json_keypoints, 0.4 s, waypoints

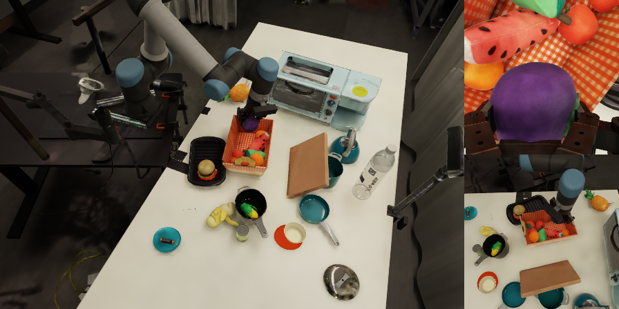R 517 37 140, -17 -3 -98, -74 -66 15, 56. Camera 773 -769 1056, -23 55 -80, 92 38 0
{"arm": {"points": [538.0, 41.5, 258.0, 545.1, 62.3, 134.1, 489.5, 12.4, 145.6]}}

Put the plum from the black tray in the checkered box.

{"arm": {"points": [527.8, 38.4, 191.6, 519.8, 46.2, 70.8, 493.3, 22.3, 76.4]}}
